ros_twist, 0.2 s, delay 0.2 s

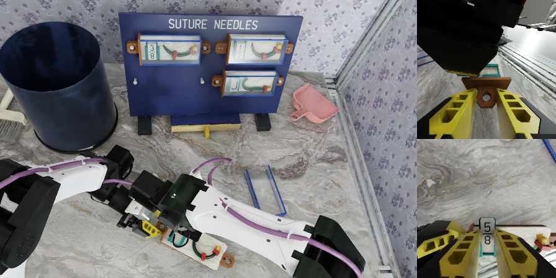R 229 -35 81, 21 -11 -97, -47 -88 -1, 19. L 225 21 55, -45 -83 -34, -88 47 1, 28. Camera -1 2 841, 51 -11 -85, -4 -99 11

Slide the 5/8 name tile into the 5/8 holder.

right_twist: {linear: {x: -0.003, y: 0.001, z: -0.003}, angular: {x: 0.00, y: 0.00, z: 0.00}}
right_gripper: {position: 0.005}
left_twist: {linear: {x: 0.000, y: 0.000, z: 0.000}, angular: {x: 0.00, y: 0.00, z: 0.00}}
left_gripper: {position: 0.014}
